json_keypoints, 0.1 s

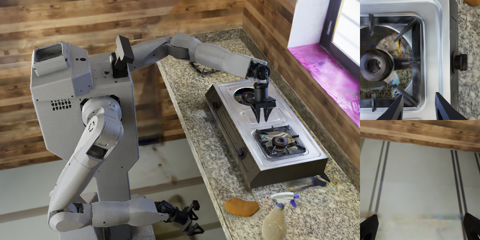R 363 -313 -236, 78 -9 -62, 1 -99 16, 89. L 664 -196 251, -1 -39 -92, -100 3 0, 33. Base. Camera -5 -1420 1361, 19 75 -64, 97 -24 0
{"right": {"points": [269.4, -301.6, -160.7, 361.8, -258.9, -244.6, 363.3, -366.7, -226.7]}, "left": {"points": [664.9, -149.9, 361.7, 637.3, -195.8, 251.1, 690.6, -197.1, 251.2]}, "base": [0.0, 0.0, 0.000]}

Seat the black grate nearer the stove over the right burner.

{"right": {"points": [269.5, -301.7, -160.8, 361.8, -259.0, -244.7, 363.3, -366.8, -226.8]}, "left": {"points": [672.9, -130.1, 384.0, 647.3, -179.3, 274.2, 701.6, -179.5, 275.0]}, "base": [0.0, 0.0, 0.001]}
